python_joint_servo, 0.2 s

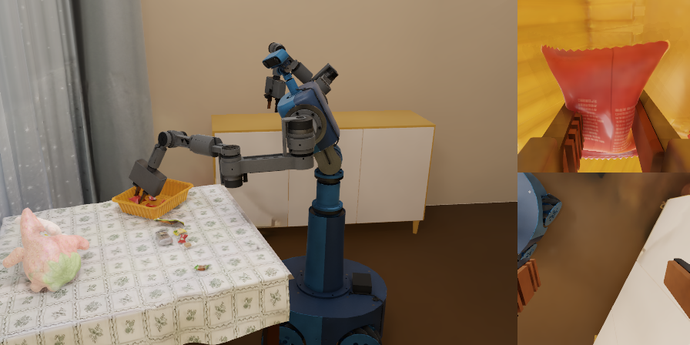R joints 74 -2 -113 107 126 -11, 305 -487 246, 11 1 -99, 60 -80 6, 68. L joints -25 78 -44 -76 62 74, 748 292 38, 46 -7 -89, -84 31 -45, 21. Base. Head 35 42. Camera 10 2032 818, 14 -93 -34, -99 -14 0
right.servo_j([1.287, -0.038, -1.971, 1.861, 2.190, -0.188])
right.gripper.move(0.068)
left.servo_j([-0.434, 1.354, -0.765, -1.329, 1.080, 1.296])
left.gripper.move(0.021)
base.move(0.000, 0.000, 0.000)
head.move(0.616, 0.742)

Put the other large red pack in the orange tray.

left.servo_j([-0.431, 1.364, -0.755, -1.324, 1.080, 1.296])
left.gripper.move(0.038)
